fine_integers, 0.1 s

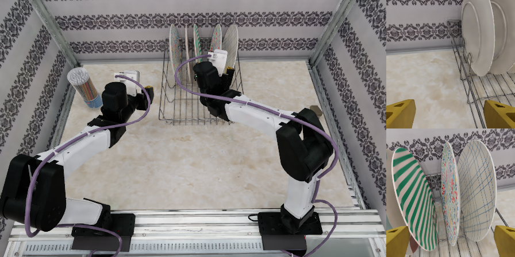R 489 -73 235, 95 -16 -27, -19 -98 -7, 74. L 424 193 207, 92 -19 -35, -18 -98 5, 57. Camera -111 1 849, 50 1 -87, -1 -100 -1
48909,-7302,23507,24451,-2943,18558,7400,42397,19278,20702,24584,-1846,17004,5654

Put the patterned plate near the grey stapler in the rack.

45638,-8821,21722,24497,-2439,17070,7922,42394,19279,20711,24582,-1846,17007,5750
